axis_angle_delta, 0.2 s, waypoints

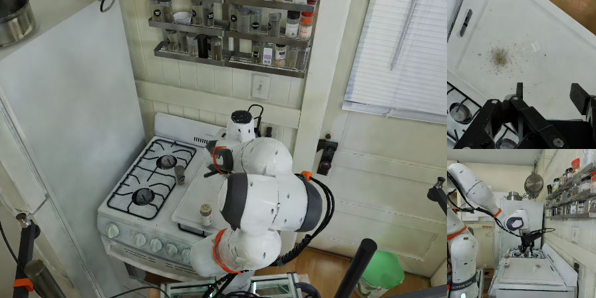R 411 -44 211, 25 2 -97, -96 -15 -25, 62. Camera -558 76 1236, 73 -6 -68, -8 -100 0

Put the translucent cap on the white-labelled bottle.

position: 1.7 -2.2 -1.1; rotation: 0.16 -0.11 0.98 14.7; gripper: 6.2
